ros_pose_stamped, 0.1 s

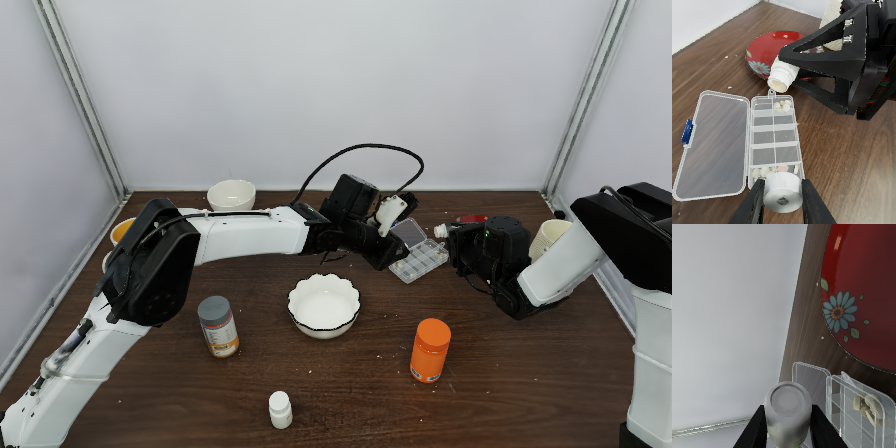R 474 -242 84, 94 25 -23, -20 -15 -97, 28. L 420 -127 86, 40 -71 -58, -86 -51 4, 24. Camera -193 -8 648, 78 1 -63, 1 -100 0
right_pose: {position: {x: 0.4744, y: -0.2416, z: 0.0839}, orientation: {x: -0.645, y: 0.449, z: -0.399, w: 0.473}}
right_gripper: {position: 0.0281}
left_pose: {position: {x: 0.4202, y: -0.1268, z: 0.0858}, orientation: {x: 0.776, y: -0.433, z: 0.391, w: 0.242}}
left_gripper: {position: 0.0244}

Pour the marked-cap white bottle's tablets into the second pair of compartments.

right_pose: {position: {x: 0.4706, y: -0.2463, z: 0.0597}, orientation: {x: -0.663, y: 0.451, z: -0.404, w: 0.439}}
right_gripper: {position: 0.0000}
left_pose: {position: {x: 0.4203, y: -0.1263, z: 0.1058}, orientation: {x: 0.792, y: -0.452, z: 0.357, w: 0.201}}
left_gripper: {position: 0.0000}
